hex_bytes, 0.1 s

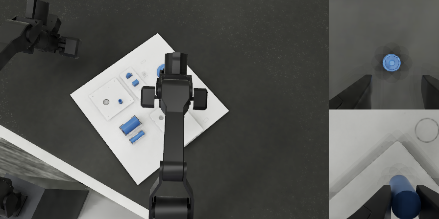R 23 814 279, 1 97 26, 100 0 -5, 12. L -357 842 481, 8 93 36, 98 0 -21, 29. Camera 897, -1 96 29, 100 1 0

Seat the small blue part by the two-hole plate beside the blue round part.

87B59C81E84E8076D5EB9800800800800800800A94
